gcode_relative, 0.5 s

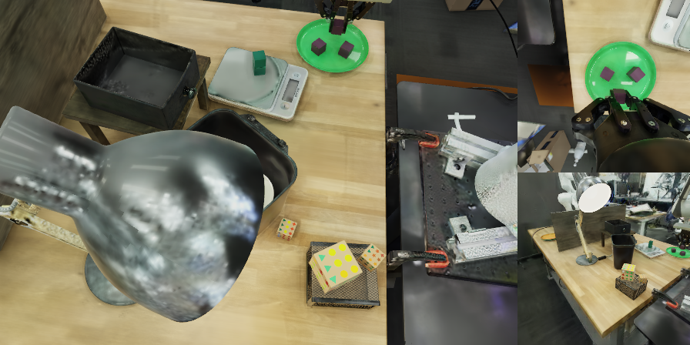R 333 -398 49, -2 1 -100, 100 2 -2, 26. Camera 439 331 691, 4 -44 -90, -99 -13 2

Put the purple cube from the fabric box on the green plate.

G91 G1 X-0.4 Y0.0 Z-7.0 A-0.2 B0.1 C0.0 S0.0
